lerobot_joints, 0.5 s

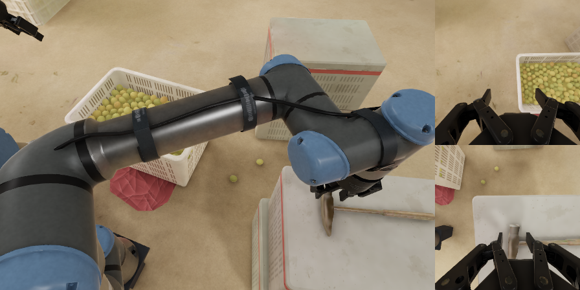R joints -140 -101 -75 -92 95 -66, 398 -659 513, 8 4 -100, 47 -88 0, 50. L joints -45 -54 -111 -85 71 41, 347 360 577, 46 10 -88, 22 -98 0, 88. Camera 42 -585 1073, 48 32 -82, 56 -83 0
{"right_j1.pos": -140.3, "right_j2.pos": -101.2, "right_j3.pos": -74.7, "right_j4.pos": -91.9, "right_j5.pos": 94.7, "right_j6.pos": -65.9, "right_grip.pos": 57, "left_j1.pos": -45.0, "left_j2.pos": -53.5, "left_j3.pos": -110.6, "left_j4.pos": -85.3, "left_j5.pos": 70.7, "left_j6.pos": 41.3, "left_grip.pos": 100}

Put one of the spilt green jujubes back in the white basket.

{"right_j1.pos": -140.3, "right_j2.pos": -101.7, "right_j3.pos": -69.8, "right_j4.pos": -96.3, "right_j5.pos": 94.7, "right_j6.pos": -65.9, "right_grip.pos": 57, "left_j1.pos": -45.0, "left_j2.pos": -53.5, "left_j3.pos": -110.6, "left_j4.pos": -85.3, "left_j5.pos": 70.7, "left_j6.pos": 41.3, "left_grip.pos": 100}
